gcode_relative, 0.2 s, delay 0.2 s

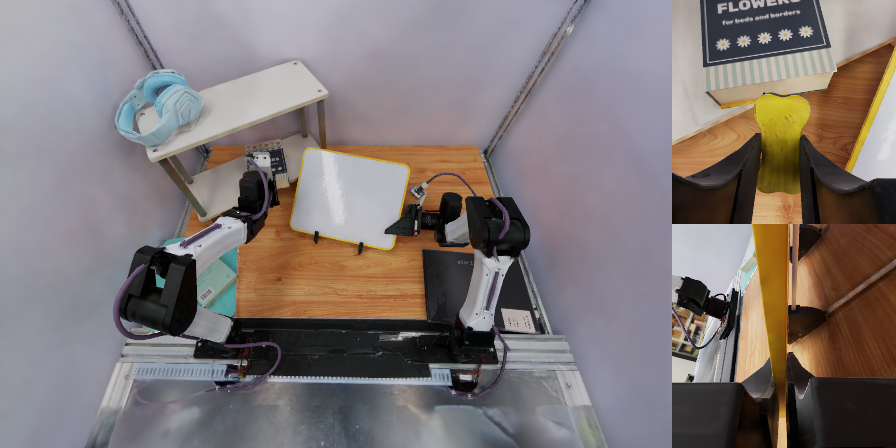R 345 -142 63, 10 99 -4, 54 -9 -84, 4. L 429 238 157, 91 8 -41, 7 -100 -3, 23. Camera -113 11 861, 51 2 -86, 2 -100 -1

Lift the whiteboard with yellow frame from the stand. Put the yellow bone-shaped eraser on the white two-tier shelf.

T1 G91 G1 X0.0 Y0.0 Z0.0 A0.0 B0.0 C0.0 S0.0
T2 G91 G1 X-7.6 Y25.0 Z-7.0 A-0.6 B1.5 C3.8 S19.2
